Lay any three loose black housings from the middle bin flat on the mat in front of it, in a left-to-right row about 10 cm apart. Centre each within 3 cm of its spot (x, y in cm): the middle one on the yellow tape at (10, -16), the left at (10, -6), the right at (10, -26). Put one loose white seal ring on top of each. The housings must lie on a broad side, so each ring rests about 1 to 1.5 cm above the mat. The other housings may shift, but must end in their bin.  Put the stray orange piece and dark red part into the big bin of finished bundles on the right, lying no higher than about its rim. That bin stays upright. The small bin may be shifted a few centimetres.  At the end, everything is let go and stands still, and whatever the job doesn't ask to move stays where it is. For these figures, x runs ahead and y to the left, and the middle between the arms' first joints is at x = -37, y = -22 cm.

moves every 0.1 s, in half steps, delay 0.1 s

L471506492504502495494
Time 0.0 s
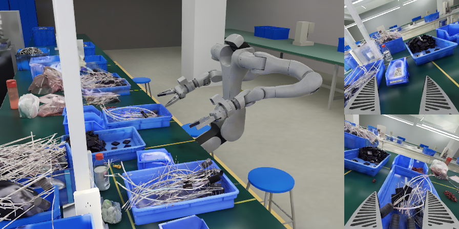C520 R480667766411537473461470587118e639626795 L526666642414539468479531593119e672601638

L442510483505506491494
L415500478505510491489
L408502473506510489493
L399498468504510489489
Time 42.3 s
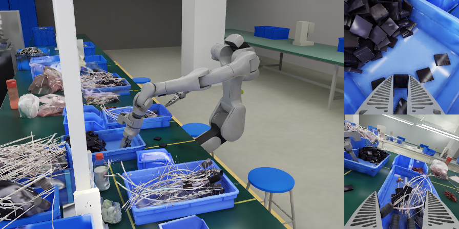C520 R480667766411537473461470587118e639626795 L430706657465592517544501590036e533590648

L502472501500500500494
L502444501500500500504
L501418496
L505408493
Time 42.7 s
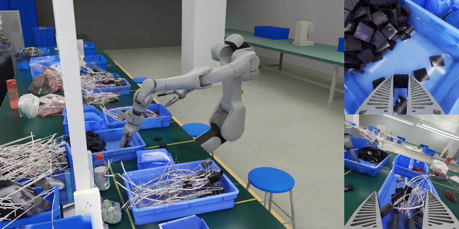C520 R480667766411537473461470587118e639626795 L431699658465592517544500590036e535587645

L505410491
L505420491
L501454492
L498482495
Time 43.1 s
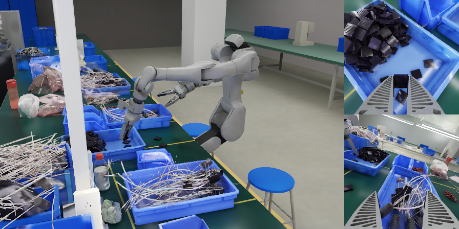C520 R480667766411537473461470587118e639626795 L432684657465592517544500590036e538579640

hold
Le501508496
Le501508496
L504506499
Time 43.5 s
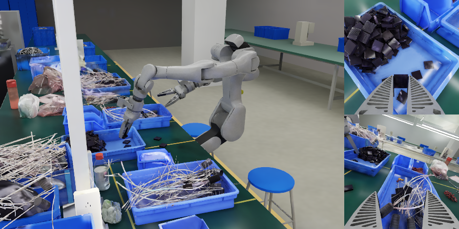C520 R480667766411537473461470587118e639626795 L432682657464592517544500590036e538578639

hold
hold
hold
L526492499
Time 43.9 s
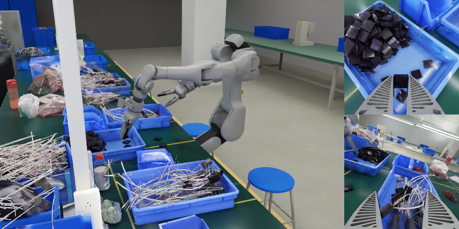C520 R480667766411537473461470587118e639626795 L432683657465592517544500590036e539579638

L554484498
L587486495
L605490491
L625502490501498498500
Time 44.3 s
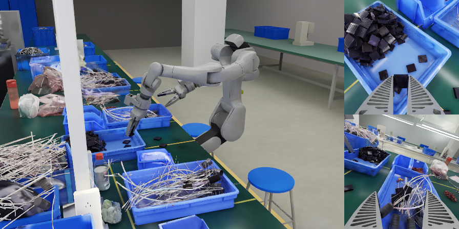C520 R480667766411537473461470587118e639626795 L444679658464592517544501590036e548581626

L634512489
L638534488e603512437
L634548489499496497500e601502449
L615548488
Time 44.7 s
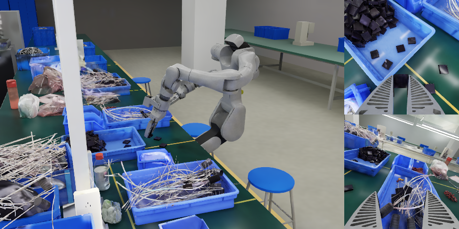C520 R480667766411537473461470587118e639626795 L470683658465592517544500590036e568586612

L610556491
L595564496
L579562499
L544560497
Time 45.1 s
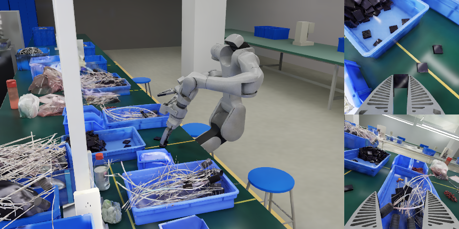C520 R480667766411537473461470587118e639626795 L489693657464592517543500590036e584588607

L520558497
L506544502
L503532503
L498520499
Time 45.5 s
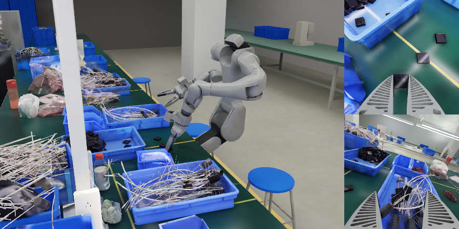C520 R480667766411537473461470587118e639626795 L494703656465592516542500591036e588591606

L498516499
L496510501
L497504501
hold
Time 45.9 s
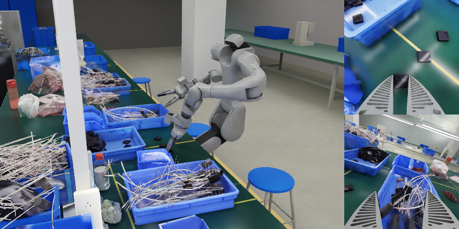C520 R480667766411537473461470587118e639626795 L494706656465592517542500591036e587592606

hold
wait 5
L498500499500500500516
L500500500500500500516
L500500500500500500511
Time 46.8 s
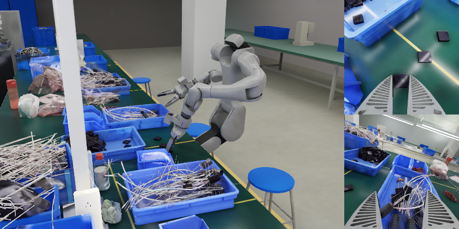C520 R480667766411537473461470587118e639626795 L494706656464592517542500591044e587592606

hold
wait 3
L499474497
L499448496
L493432478497508497500
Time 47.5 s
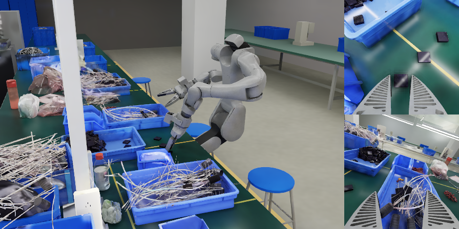C520 R480667766411537473461470587118e639626795 L494703656465592517542500591050e587591606

L491432461492514493500
L483436447488516491500
L481444446491516490500
L482454449491516490500
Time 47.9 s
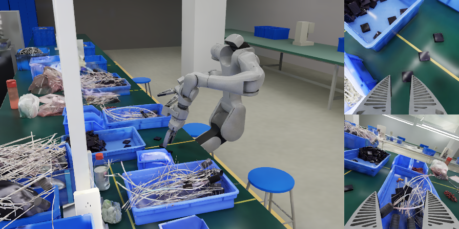C520 R480667766411537473461470587118e639626795 L493691649471595516551501586050e585585606

L483460452490516492500
L483464453492516493500
L481468453493516491500e466446513
L475470451489520490500e455442520
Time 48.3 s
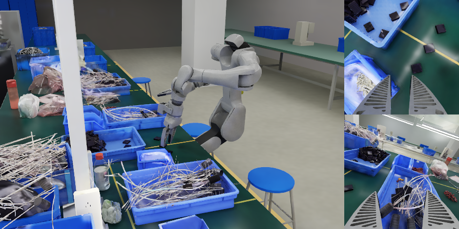C520 R480667766411537473461470587118e639626795 L492687639482597513561501579050e578578608

L463462442486526493500
L465472432483534488495
L467482420481538482495
L462490423484530486495
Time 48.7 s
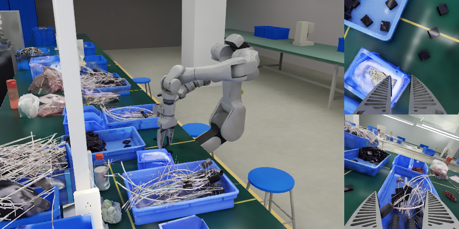C520 R480667766411537473461470587118e639626795 L489684625494600505576501565047e568570613

L464500428489522490500
L479510448494512494500
L487514466e477494517
L495510483e488492510
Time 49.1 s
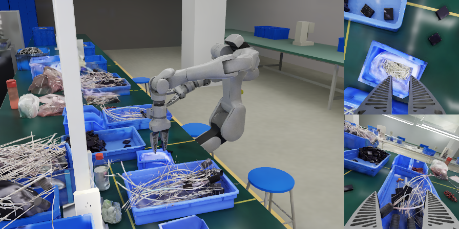C520 R480667766411537473461470587118e639626795 L484685612502600498584499554044e558568620

L489494496
L492494504
L496498505
L497498503
